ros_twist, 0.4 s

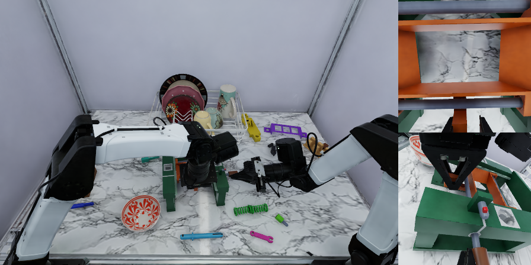R 259 -117 86, 8 95 -30, 92 4 38, 0. L 234 6 87, 28 2 -96, 13 -99 2, 25. Camera -186 11 652, 77 -1 -64, 0 -100 2

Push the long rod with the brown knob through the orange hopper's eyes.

right_twist: {linear: {x: 0.009, y: -0.054, z: -0.002}, angular: {x: -0.04, y: -0.01, z: -0.07}}
right_gripper: {position: 0.000}
left_twist: {linear: {x: 0.001, y: -0.001, z: 0.001}, angular: {x: 0.00, y: 0.00, z: 0.00}}
left_gripper: {position: 0.025}
